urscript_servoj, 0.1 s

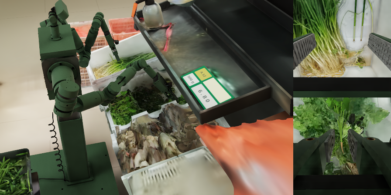R joints 161 -126 20 17 20 -70 -107, 660 -71 14, 59 -14 -80, -22 -98 1, 23. L joints -110 -87 109 -139 -6 141 -23, 396 433 73, 30 0 -95, -2 -100 -1, 85. Camera 3 -1772 1399, 21 77 -60, 96 -26 0
servoj([2.8035, -2.1913, 0.3484, 0.3015, 0.3478, -1.2210, -1.8706]) # right
rq_move(187) # right
servoj([-1.9232, -1.5143, 1.9087, -2.4309, -0.1017, 2.4523, -0.3950]) # left
rq_move(0) # left

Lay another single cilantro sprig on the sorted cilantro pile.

servoj([2.7407, -2.0995, 0.3826, 0.6141, 0.2999, -1.4185, -1.8459]) # right
rq_move(183) # right
